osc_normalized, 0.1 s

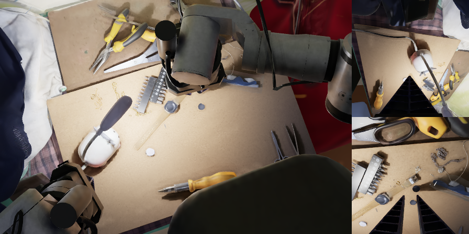R 349 -89 30, 0 0 -100, -9 -100 0, 25. L 232 185 121, 23 -9 -97, 96 16 22, 0. Camera 160 29 1033, 14 -5 -99, -35 -94 0

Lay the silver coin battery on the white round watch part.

[0.004, -0.010, 0.001, -0.003, -0.003, 0.020, 0.54, 0.000, 0.000, 0.000, 0.000, 0.000, 0.000, 1.00]
